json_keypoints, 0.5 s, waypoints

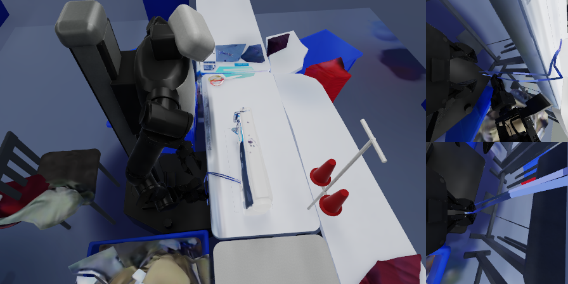R 127 -167 -227, 66 18 -73, 26 -97 0, 2. L 72 -44 -154, 40 -58 -71, -82 -57 0, 51. Camera 95 -715 1111, 6 56 -82, 99 -11 0
{"right": {"points": [47.5, -188.2, -140.2, 124.1, -155.8, -227.4, 129.9, -177.5, -227.5]}, "left": {"points": [23.8, 26.1, -69.0, 42.8, -63.8, -153.9, 100.9, -23.5, -154.1]}}

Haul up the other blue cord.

{"right": {"points": [-21.9, -227.6, -50.8, 66.5, -193.2, -124.9, 71.7, -212.5, -125.0]}, "left": {"points": [45.0, -8.5, -89.4, 65.8, -98.1, -173.2, 120.4, -60.7, -173.6]}}
